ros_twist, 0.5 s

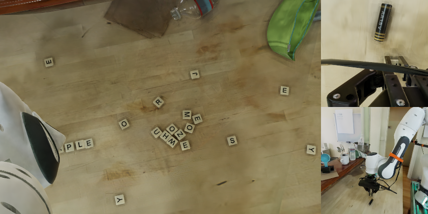R 411 192 21, -1 1 -100, 99 14 -1, 17. Camera 219 -35 893, 28 -4 -96, -13 -99 0

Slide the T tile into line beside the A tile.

twist: {linear: {x: 0.001, y: -0.005, z: -0.008}, angular: {x: -0.01, y: -0.01, z: 0.01}}
gripper: {position: 0.000}
